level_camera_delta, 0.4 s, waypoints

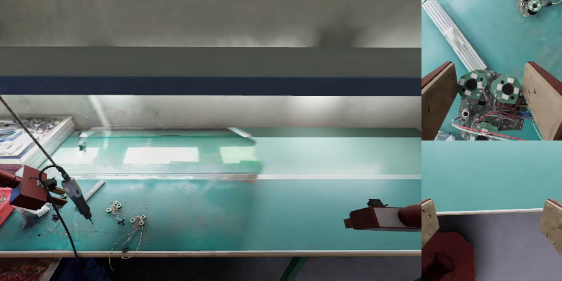R 424 521 296, 1 91 41, 100 0 -3, 74. L -536 608 445, 42 87 27, 54 0 -84, 44. Base. Camera 708, 0 61 79, 100 0 0

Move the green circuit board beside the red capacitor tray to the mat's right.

R500500500500500500500 L501498489501501500456 B500500499
